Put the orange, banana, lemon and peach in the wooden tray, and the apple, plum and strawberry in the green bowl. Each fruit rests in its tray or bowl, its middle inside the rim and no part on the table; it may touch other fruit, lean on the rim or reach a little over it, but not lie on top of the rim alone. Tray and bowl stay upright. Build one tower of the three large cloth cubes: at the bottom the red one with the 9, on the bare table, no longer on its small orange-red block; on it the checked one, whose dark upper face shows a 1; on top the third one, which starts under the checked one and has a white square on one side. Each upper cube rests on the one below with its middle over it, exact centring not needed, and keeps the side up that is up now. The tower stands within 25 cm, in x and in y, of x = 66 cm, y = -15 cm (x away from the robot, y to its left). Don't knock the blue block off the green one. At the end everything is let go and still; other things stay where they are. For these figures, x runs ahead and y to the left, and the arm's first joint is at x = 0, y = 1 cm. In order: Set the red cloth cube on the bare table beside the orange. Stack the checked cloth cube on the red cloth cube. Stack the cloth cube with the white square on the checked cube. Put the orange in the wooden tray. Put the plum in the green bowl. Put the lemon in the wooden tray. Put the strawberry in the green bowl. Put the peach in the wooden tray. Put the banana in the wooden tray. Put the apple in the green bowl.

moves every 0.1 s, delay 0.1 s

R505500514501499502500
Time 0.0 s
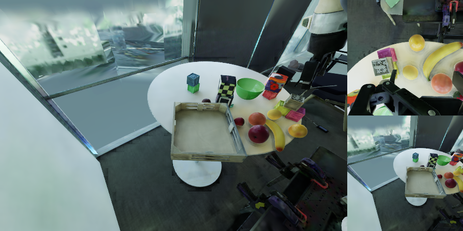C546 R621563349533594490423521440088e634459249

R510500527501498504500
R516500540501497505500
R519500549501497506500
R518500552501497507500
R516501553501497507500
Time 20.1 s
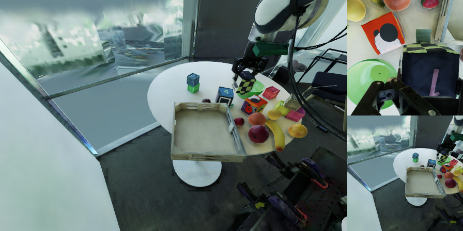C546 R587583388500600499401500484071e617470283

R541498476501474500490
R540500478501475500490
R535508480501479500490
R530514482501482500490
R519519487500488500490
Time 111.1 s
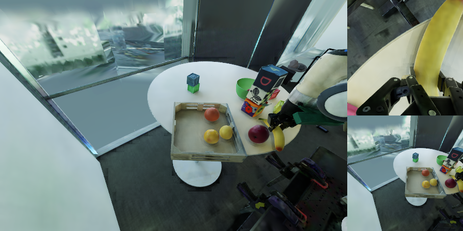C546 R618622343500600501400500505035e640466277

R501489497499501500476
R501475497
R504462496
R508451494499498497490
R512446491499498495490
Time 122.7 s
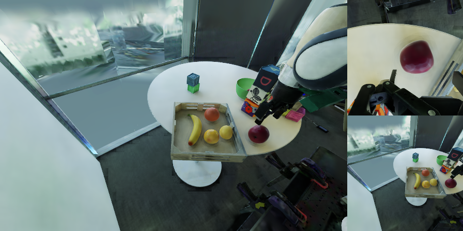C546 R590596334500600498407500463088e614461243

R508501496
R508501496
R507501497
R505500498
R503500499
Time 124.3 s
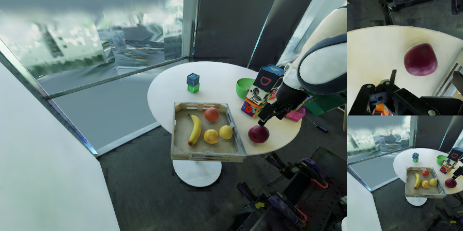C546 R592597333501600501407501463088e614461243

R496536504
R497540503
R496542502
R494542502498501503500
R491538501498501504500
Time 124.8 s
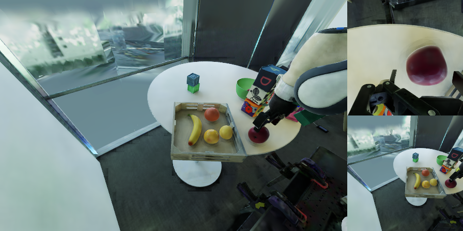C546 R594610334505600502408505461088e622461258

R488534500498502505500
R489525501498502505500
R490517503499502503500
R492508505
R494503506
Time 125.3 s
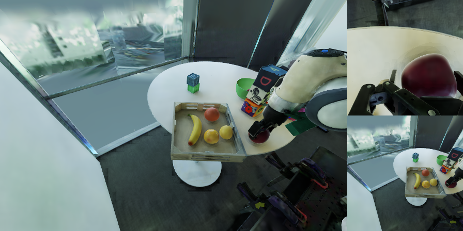C546 R592619332500600499408499462088e634464275

R495500506502501499462
R497499506502501499462
R498498505502501499465
R499497505501501499473
R500497503501500499476
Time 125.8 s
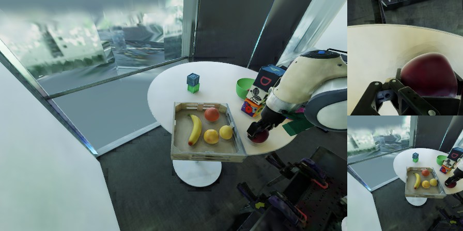C546 R591619333500600499407500462075e634465276

R500496501501500500476
R501491500501500499476
R502486499
R503473499
R507462498
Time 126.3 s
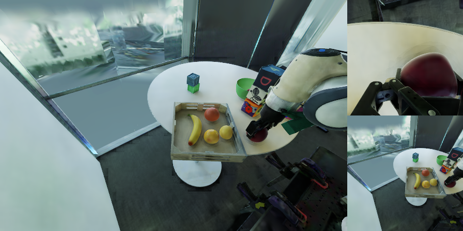C546 R588617334496600499407496464075e631464272

R513454497501499496490e427487406
R517449496502498493490e425492398
R517433498503495493490e431499388
R513419501504492493490
R510412506505484495490
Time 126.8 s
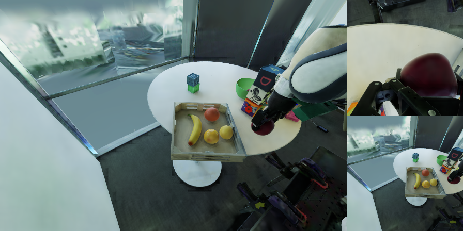C546 R590600334497600497408496462075e618461250

R508414507504478497490
R508420509502475498490
R507426510500473500490
R508431516498472500490
R510434522498471499490
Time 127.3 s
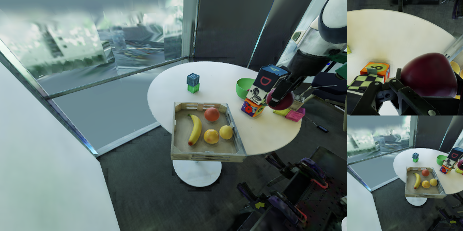C546 R592570340500600502423501437075e612463229

R512440530498471499490e516492519
R512445537497471499490e520490532
R510458540496473500490
R509470542495476501490
R508480541495478501490
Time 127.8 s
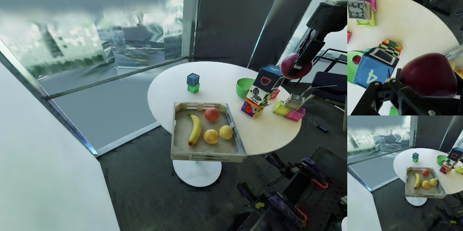C546 R597549353501600505448505415075e617461234

R509487543495479500490
R510490546495479500490
R510492546495479500490
R510495548496479501490
R511497549496479501490
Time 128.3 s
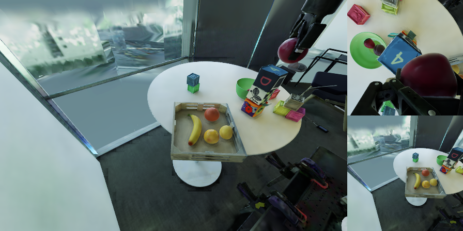C546 R601545369501600504470504405074e623460250

R511498548496480501490
R511499548496480501490
R511499549496479501490
R511499548496479501490
R511502549496479501490
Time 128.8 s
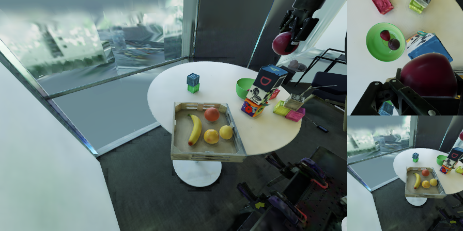C546 R605545386502600503494503400074e631462268

R511506549497479501490
R509509547497480502490
R506519542497480502490
R504526537497479502490
R503529531497480501490
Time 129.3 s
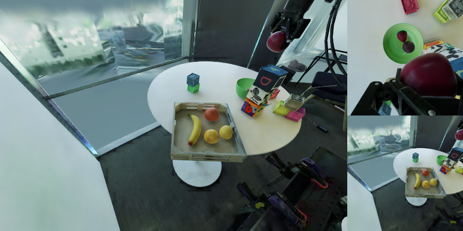C546 R610551402501600502518502402074e637469283

R501522523498485501490
R499519518499487501490
R499516514499488501490
R499515512500489501490
R499514511501490501490
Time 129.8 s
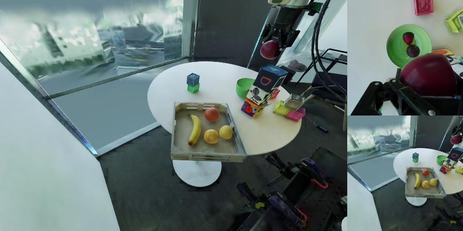C546 R611560407501600500533499405074e639474292

R499512511501491501490
R499510509501492501490
R499508508501493501490
R499507508501494501490
R499507508501494501490
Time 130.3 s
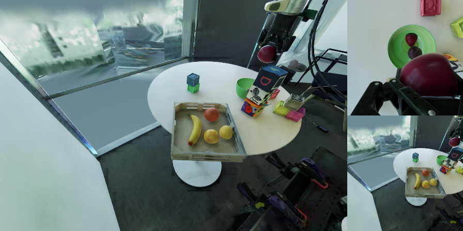C546 R611565409501600500539500408074e640476295

R499507507501494501490
R499504507500495501490
R499502506500496501490
R498499505501497501490e497502503
R498498505e496501502
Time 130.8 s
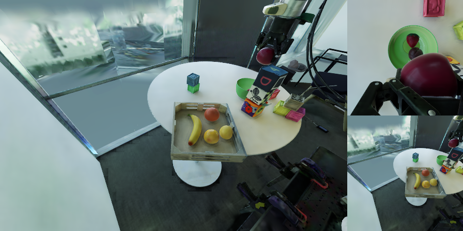C546 R611567410501600500542499409074e640477296

R498497504
R498496503
R498496502
R499498501
hold
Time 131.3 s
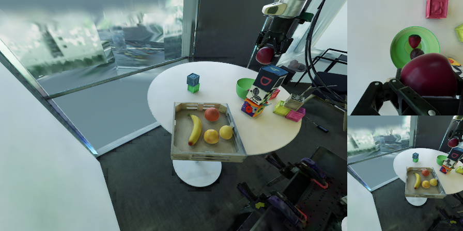C546 R611566411501600501544500410074e640477296

hold
hold
hold
hold
hold
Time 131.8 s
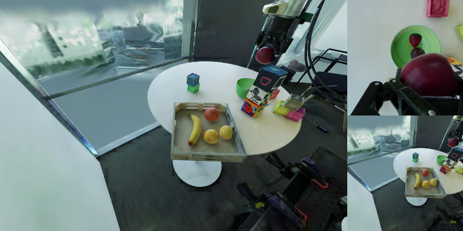C546 R611567411500600501544501410074e640478297

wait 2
R501514502
R501529504500499500490
R501543504499498500490
R500553503
R501556504500497499490
R502554504500497498490
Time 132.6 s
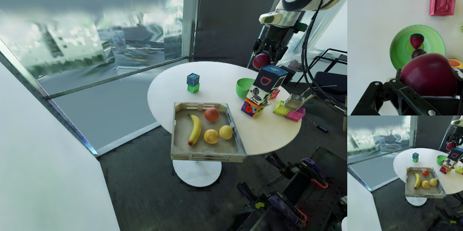C546 R611579412498600500545501411074e640480299

R502550504500497498490
R501544504501498498490
R501540504
R501540503
R501541502
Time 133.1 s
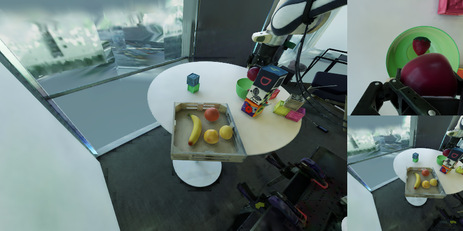C546 R611595413498600500546501411074e642486305

R501537501
R500531501
R500522501
R500514501
R500509501500500497514
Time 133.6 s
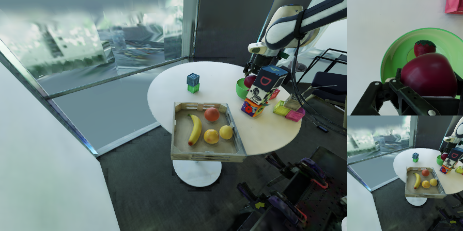C546 R611605413498600500547501412074e642489308

R501507501500500497514
R500505501501501497514
R501505501501501498508
R501498500
R502491497
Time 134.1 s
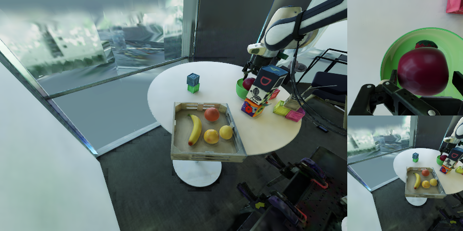C546 R611605413498600500547501412088e642489308

R501479497
R501467497
R500446495
R500429493
R500424491
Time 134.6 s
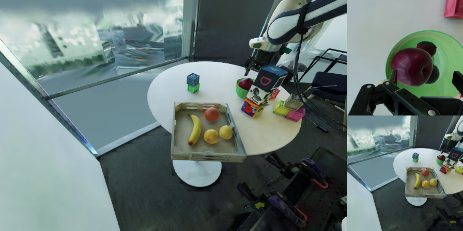C546 R611594414500600503547502412088e641486305

R500425490497501500500
R500450490497500501500
R499474491497499501500
R499493492496499502500
R499502492496499502500
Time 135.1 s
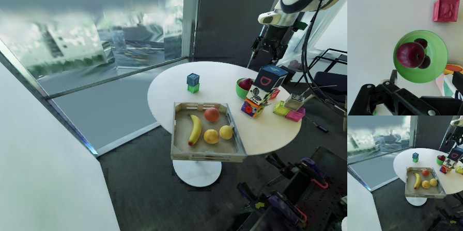C546 R612574414502600504546502411088e640479299

R498503493496499502500
R498503494497499502500
R498502496497499502500
R498501498
hold
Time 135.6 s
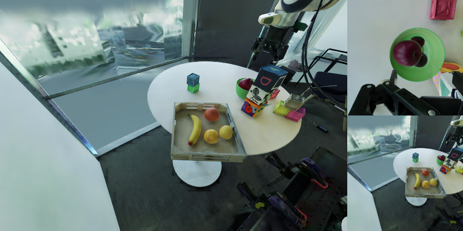C546 R612575412501600500547500412088e640480299

R498499501
R499499502
hold
hold
hold
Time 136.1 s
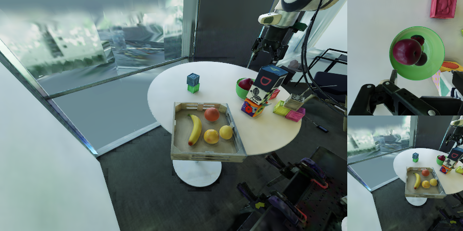C546 R611575412500600500547500412088e641480299

hold
hold
hold
hold
hold
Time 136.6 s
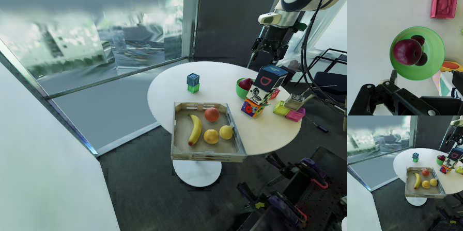C546 R611575412500600500547500412088e641480299

hold
hold
hold
hold
hold
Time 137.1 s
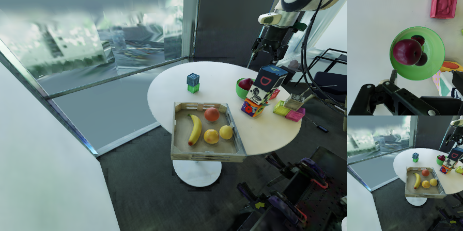C546 R611575412500600500547500412088e641480299

hold
hold
hold
hold
hold
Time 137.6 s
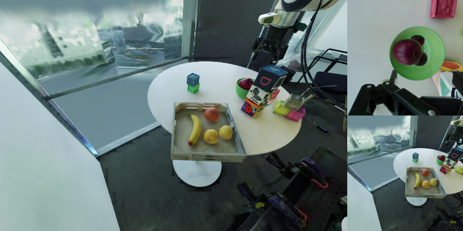C546 R611575412500600500547500412088e641480299

done
